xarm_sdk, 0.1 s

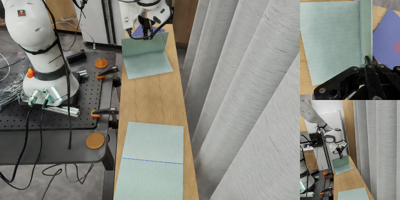R 347 197 154, -6 31 -95, -15 94 32, 2. Camera 340 -615 748, 2 62 -79, 100 -3 0
arm.set_servo_cartesian([347.4, 196.8, 153.5, 161.6, -0.6, -171.0])
arm.set_gripper_position(21)

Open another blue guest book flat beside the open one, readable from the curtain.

arm.set_servo_cartesian([341.6, 193.6, 155.5, 162.0, -0.2, -171.4])
arm.set_gripper_position(0)
